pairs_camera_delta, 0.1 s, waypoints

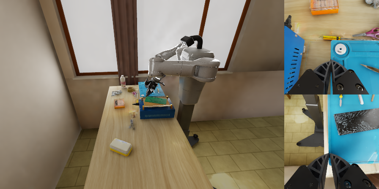R 190 -164 1500, 4 100 7, -100 4 -8, 4. L 45 10 1191, -44 80 41, -9 -49 87, 4. Camera 663, 0 -87 -49

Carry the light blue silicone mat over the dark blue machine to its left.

R: rotation rx=+0.0 ry=+0.4 rz=+0.0 grip=-4 | L: position x=-1 y=+1 z=-1 rotation rx=-0.4 ry=-0.7 rz=+0.3 grip=-4
